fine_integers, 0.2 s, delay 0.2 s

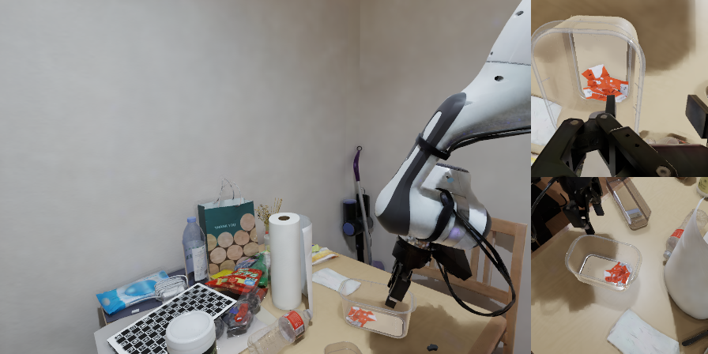R 492 -145 135, 32 3 -95, -42 90 -11, 68. Camera 167 464 543, 80 -59 -15, -60 -80 -5
49223,-14511,13476,-6304,27495,-601,6765

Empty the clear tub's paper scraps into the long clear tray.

50672,-14455,8365,-6295,27440,-541,4170
